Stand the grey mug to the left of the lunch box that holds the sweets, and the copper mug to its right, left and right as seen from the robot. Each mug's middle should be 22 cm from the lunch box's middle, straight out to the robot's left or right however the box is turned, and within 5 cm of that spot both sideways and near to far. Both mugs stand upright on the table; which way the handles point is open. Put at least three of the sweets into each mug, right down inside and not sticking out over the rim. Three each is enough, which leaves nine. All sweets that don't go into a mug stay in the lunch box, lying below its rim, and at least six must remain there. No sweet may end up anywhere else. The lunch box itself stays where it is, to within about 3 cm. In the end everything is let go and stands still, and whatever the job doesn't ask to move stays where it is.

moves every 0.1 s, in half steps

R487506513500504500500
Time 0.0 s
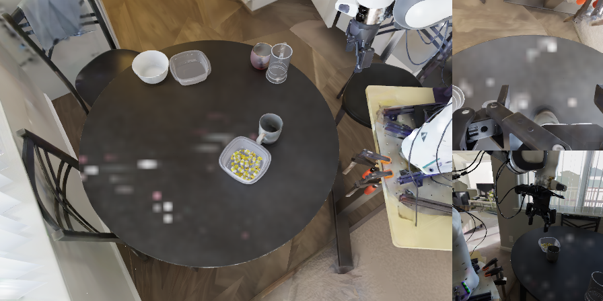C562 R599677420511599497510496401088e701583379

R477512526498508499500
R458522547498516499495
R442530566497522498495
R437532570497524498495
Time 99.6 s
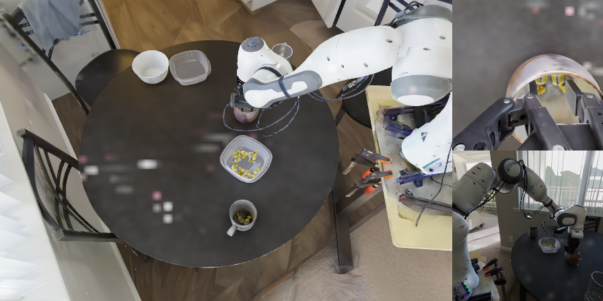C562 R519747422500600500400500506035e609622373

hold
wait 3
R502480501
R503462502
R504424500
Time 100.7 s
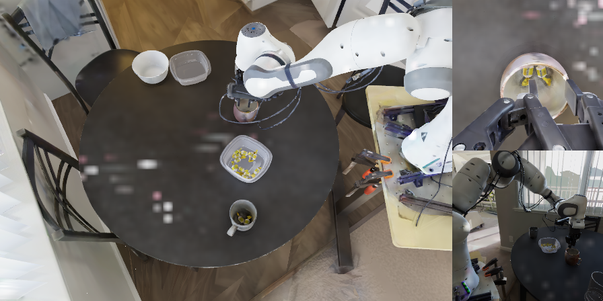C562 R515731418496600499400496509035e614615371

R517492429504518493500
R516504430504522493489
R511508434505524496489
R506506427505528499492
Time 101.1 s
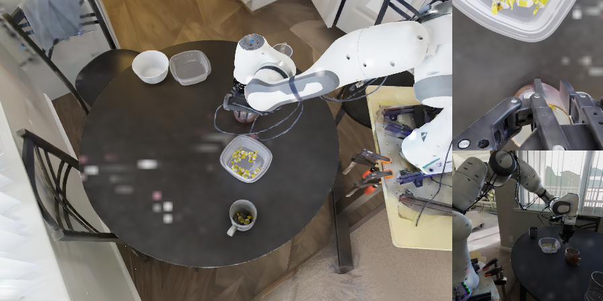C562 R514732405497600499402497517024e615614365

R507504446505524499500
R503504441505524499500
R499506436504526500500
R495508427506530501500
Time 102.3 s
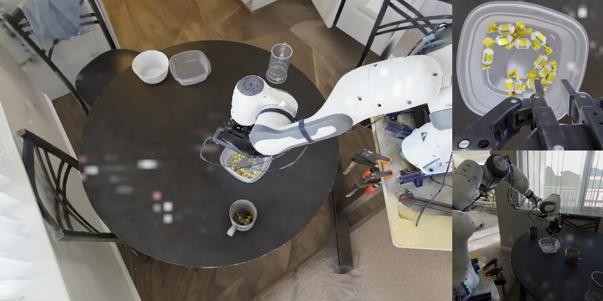C562 R511737374494600501410494544024e617617351

R482576480504510500500
R483578490504508500500
R484574500504506500500
R485562502502506501500
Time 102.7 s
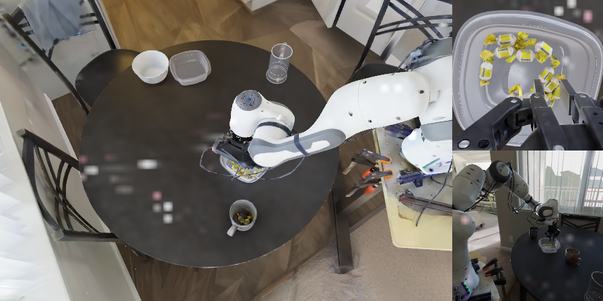C562 R510746371495600503411494545024e615623348

R485552502
R485544502
R486538503
R486534503
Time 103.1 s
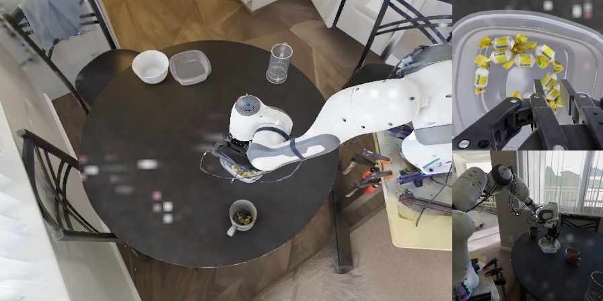C562 R510752372494600503412494546024e613626348

R486532503
R489532503
R492532502
R492532502
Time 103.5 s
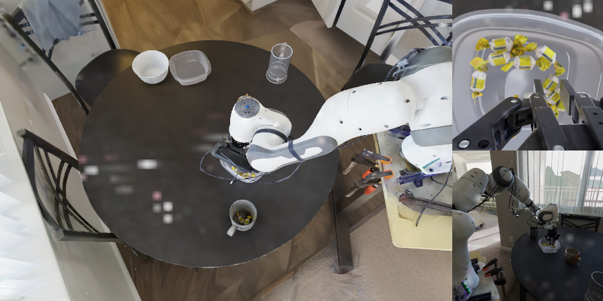C562 R510754372494600503412494547024e612628348

R492526502
R492520502
R490516501
R490512501
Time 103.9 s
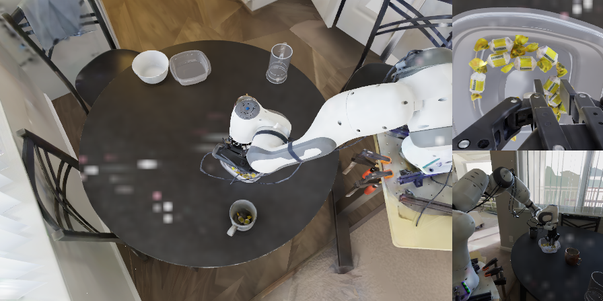C562 R510756372494600503412494547024e611629348

R490512501
R492512502
R492512502
R495510501
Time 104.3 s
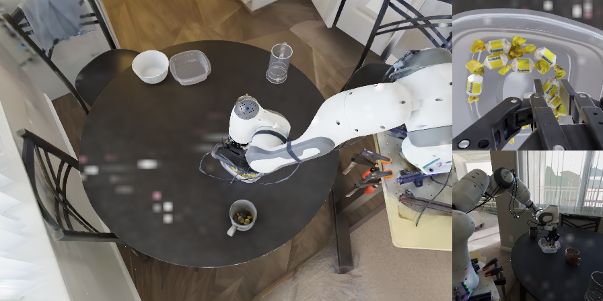C562 R509757372494600503412494547024e611629349

R496506500
hold
hold
hold
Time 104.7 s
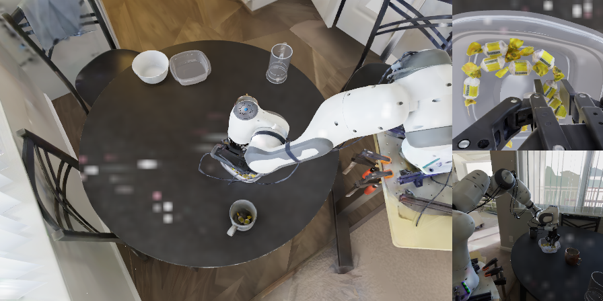C562 R508757372494600503412493547024e610630349

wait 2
R504498500
R504498500
R504498500
R504498500
R504498500
R503504502
R502510504
R501512505
R501518505
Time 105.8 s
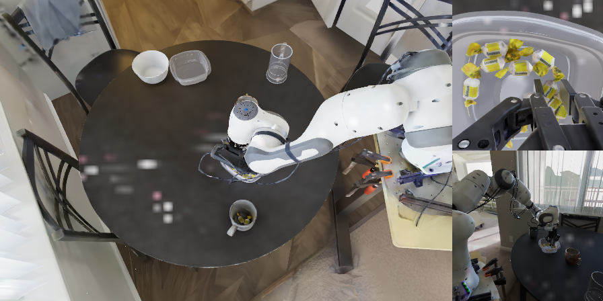C562 R509758372494600503412494548024e610631349

R500522504
R501522503
R499520502
R497514501
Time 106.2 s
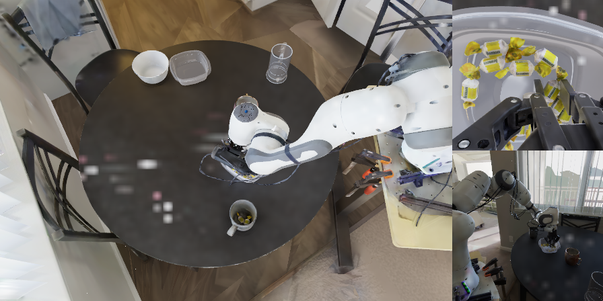C562 R509760373494600503412493548024e610632349

R497512501
R497512501
R497510501
R497508501
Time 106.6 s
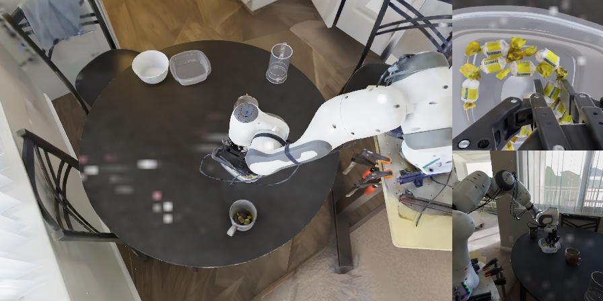C562 R509760372494600503412494548024e610632349

R496506502
R495506501
R495504501
R496502500
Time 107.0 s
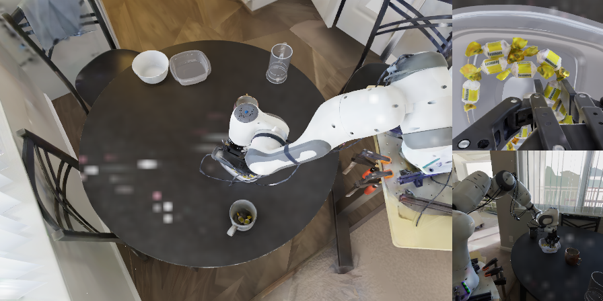C562 R509761373494600503413494548024e609632349

hold
hold
hold
hold
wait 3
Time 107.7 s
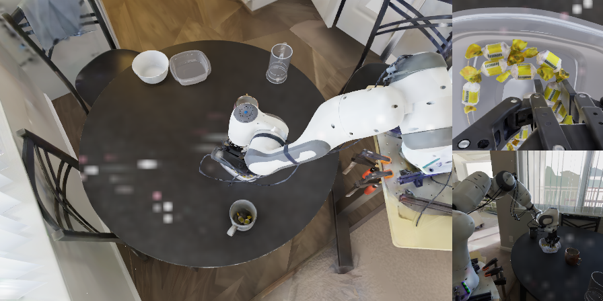C562 R509761373494600503413493548024e609633349

R502500501503498499476
R502500501503498499476
R502500501503500499480
R502500501503500499485
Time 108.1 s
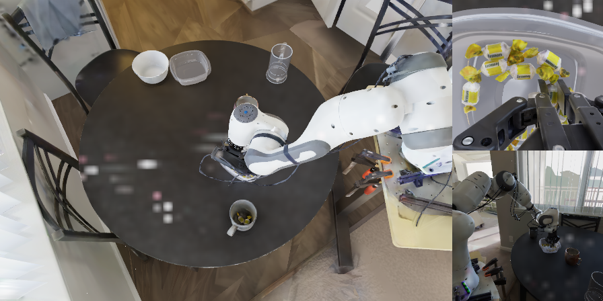C562 R509761372494600503412493548015e609633349

R502500501503500499485
R502500501503500499485
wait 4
R505482503
R508466502
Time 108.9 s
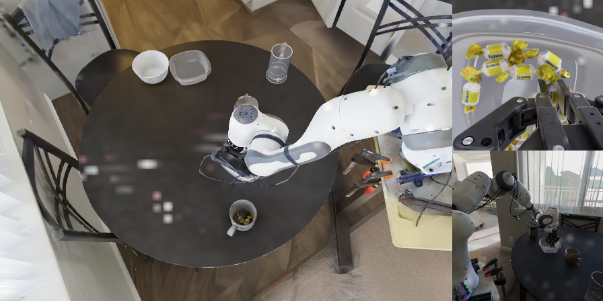C562 R509761372494600504412493547015e609633349

R511430504
R517398503
R525370520494504494490
R537354536490504489490
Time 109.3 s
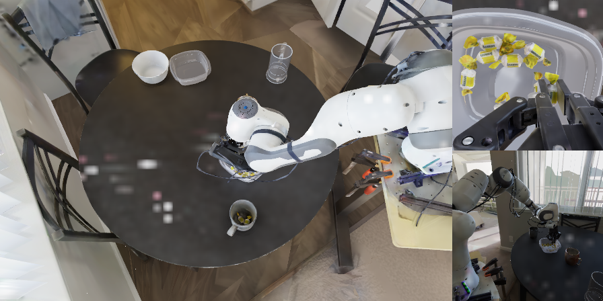C562 R506750375493600507411490545015e612628348

R545360553488506488490
R547372561487504487490
R547398554487502487490
R543418545487500487490
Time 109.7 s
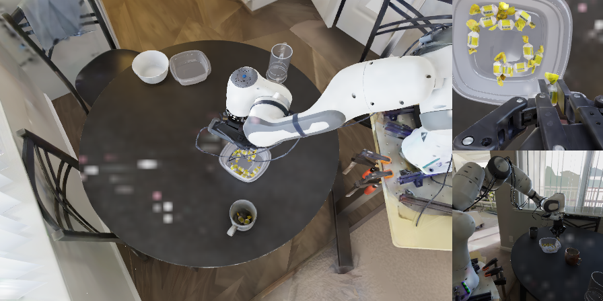C562 R509732384497600505412495548015e616618352

R536448526489500491490
R530470509490498494490
R525484497491498495490
R525490494493498496490
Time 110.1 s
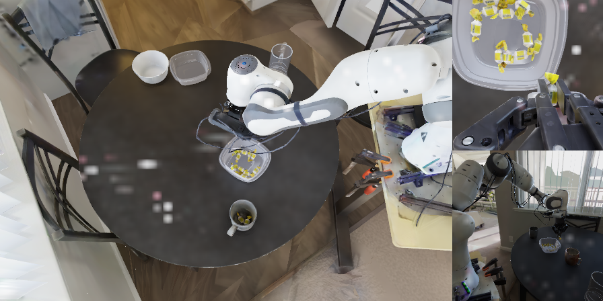C562 R510728387498600503413497548015e617616355

R525490494493498496490
R523490493493498496490
R520488493493498496490
R514488492494498499490
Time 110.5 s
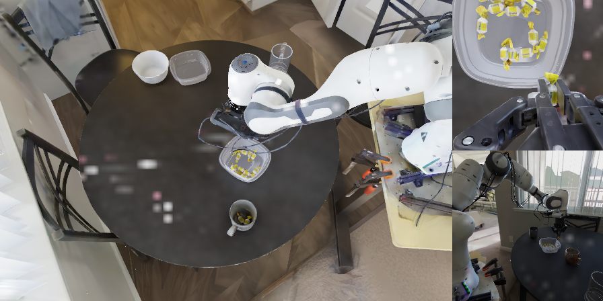C562 R512728387500600502412499548015e617615355

R508492495
R504496498
hold
R498504503
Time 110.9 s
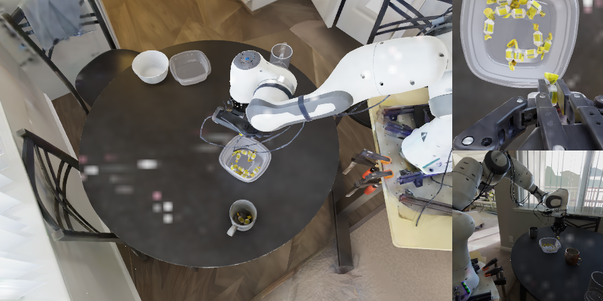C562 R513726386500600499412500547015e618613356

R496506502
R495504501
R495504501
R493504503
R493502503
R493502503
R493502503
R497504521
R499504537
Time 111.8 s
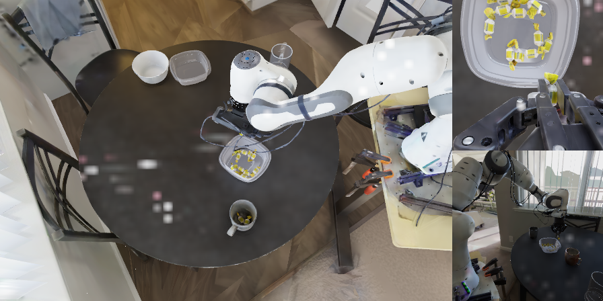C562 R514727387500600499412501547015e618613357

R503506565
R506506587
R506508583
R507508586
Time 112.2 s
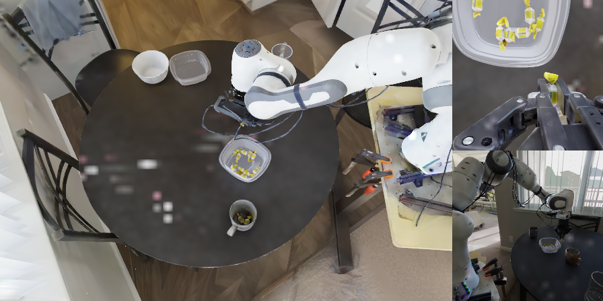C562 R515727398501600499412501548015e617613361

R507508586
R507508586
R508510591
R506512595
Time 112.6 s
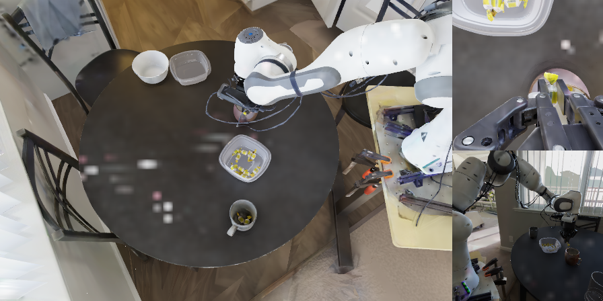C562 R517728411501600500412501548015e616613366

R501512575
R498526562
R494540550
R490560529
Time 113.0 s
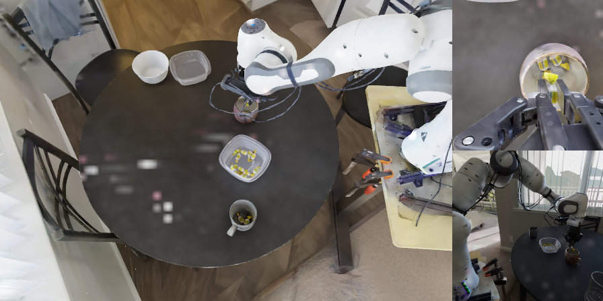C562 R520731422501600500412501547015e614615369

R489570514
R486566503
R485556498
R485544498
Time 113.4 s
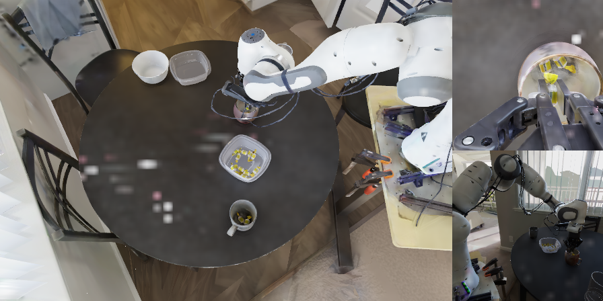C562 R521740423502600501412501547014e611619370

R484536500
R485530502
R485526502
R485520502
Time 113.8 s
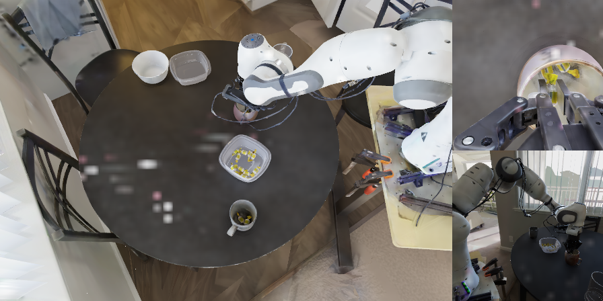C562 R521744423502600501412501547014e610621370

R486520501
R486520501
R486522501
R486518501
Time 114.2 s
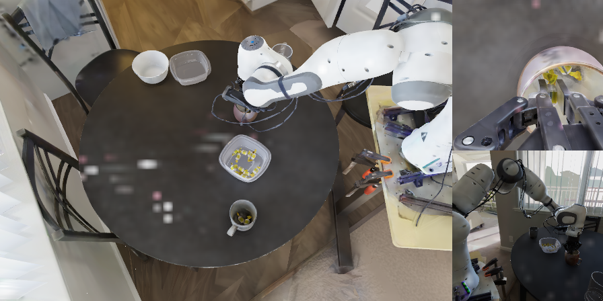C562 R521746423502600501412501547014e609622370

R486512501
R486508501
R484506500
R484506500
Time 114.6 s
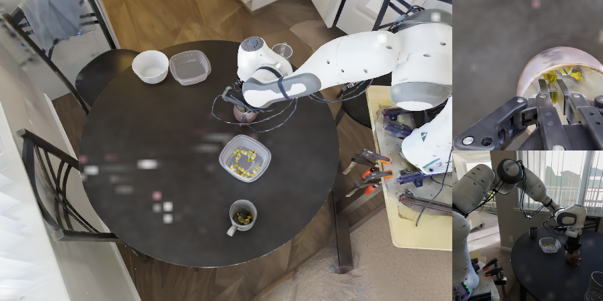C562 R520747423502600500412501547014e609623370

R486506501
R487506502
R492504502
R495502501
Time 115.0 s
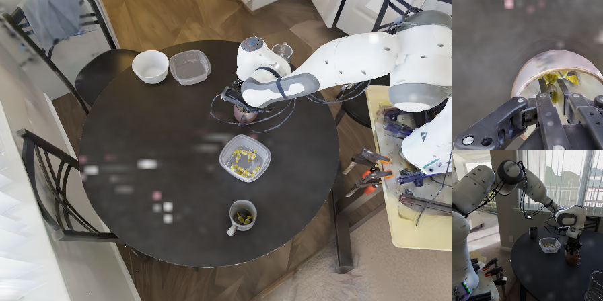C562 R519747423500600500412500547014e608624370

hold
hold
hold
hold
hold
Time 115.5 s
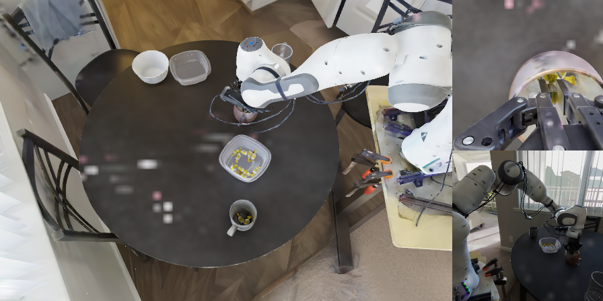C562 R518747423500600500412500547014e608624370

R503498499501500498514
R503500499501500498510
R503500499501500498510
hold
